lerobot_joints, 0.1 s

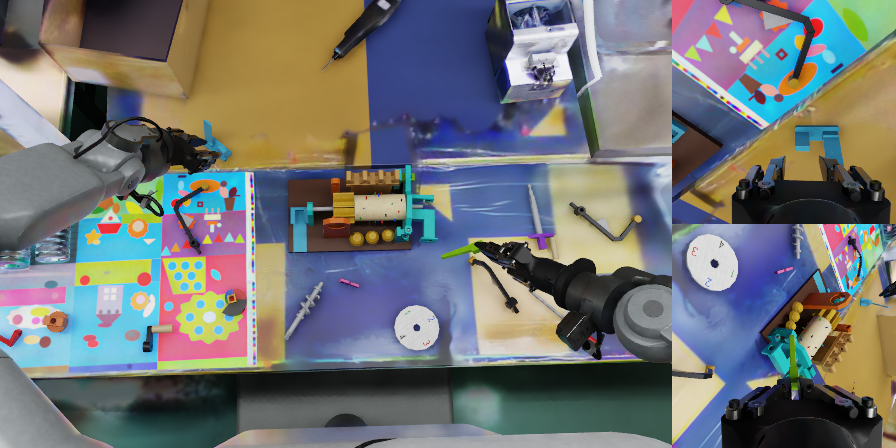R joints 30 -9 -104 125 -40 9 -11, 348 -225 187, 50 51 -70, 41 58 71, 10. L joints 147 45 -66 -79 89 -7 -10, 576 251 97, 38 -34 -86, 67 75 0, 40. Camera 136 23 1135, 26 -1 -96, -3 -100 0
{"right_j1.pos": 29.8, "right_j2.pos": -9.3, "right_j3.pos": -103.8, "right_j4.pos": 124.7, "right_j5.pos": -39.6, "right_j6.pos": 9.2, "right_j7.pos": -11.1, "right_grip.pos": 11, "left_j1.pos": 147.4, "left_j2.pos": 45.3, "left_j3.pos": -66.2, "left_j4.pos": -79.2, "left_j5.pos": 89.4, "left_j6.pos": -7.2, "left_j7.pos": -9.8, "left_grip.pos": 45}

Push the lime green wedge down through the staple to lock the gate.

{"right_j1.pos": 29.9, "right_j2.pos": -8.1, "right_j3.pos": -103.8, "right_j4.pos": 124.2, "right_j5.pos": -42.1, "right_j6.pos": 9.6, "right_j7.pos": -10.5, "right_grip.pos": 0, "left_j1.pos": 147.4, "left_j2.pos": 45.3, "left_j3.pos": -66.2, "left_j4.pos": -79.2, "left_j5.pos": 89.4, "left_j6.pos": -7.2, "left_j7.pos": -9.8, "left_grip.pos": 45}
